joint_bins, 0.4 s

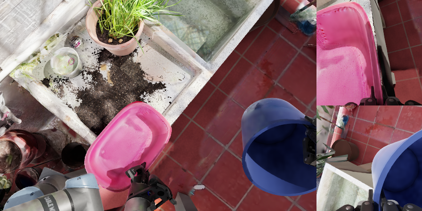R joints -67 -70 -101 -73 79 110, 482 -294 433, 46 0 -89, -89 -1 -46, 12. L joints -143 -80 -142 -34 122 -19, 232 18 121, 54 17 -83, -38 -83 -41, 10. Camera 319 1 960, 15 6 -99, 36 -93 0

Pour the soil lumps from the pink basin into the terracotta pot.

128 128 128 128 128 128 0 126 127 127 130 129 126 1
